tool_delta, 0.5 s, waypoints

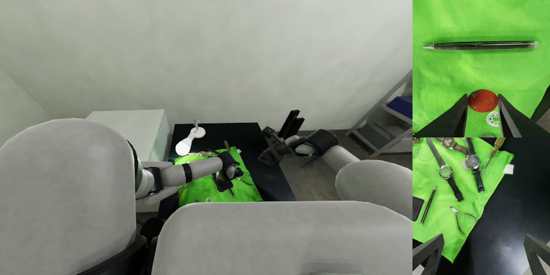R 281 500 384, -34 86 38, 74 -1 68, 89. L 74 664 293, 1 100 0, 40 0 -91, 33. Base. Camera 710, 0 71 70, 100 0 0

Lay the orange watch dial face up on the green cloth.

L491539510499499499496 B500500500
